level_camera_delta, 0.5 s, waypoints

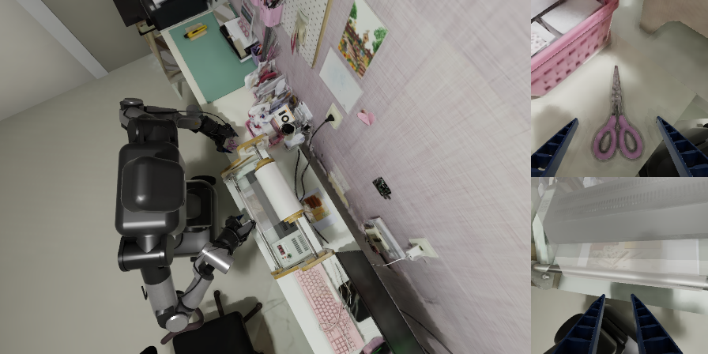R -101 1223 107, 31 76 57, 58 33 -74, 33. L -183 1385 538, 64 74 -19, -28 -1 -96, 98. Camera 1426, 0 97 24, 100 0 0

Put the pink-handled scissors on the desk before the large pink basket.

R500500500500501499499 L472471508501499500503
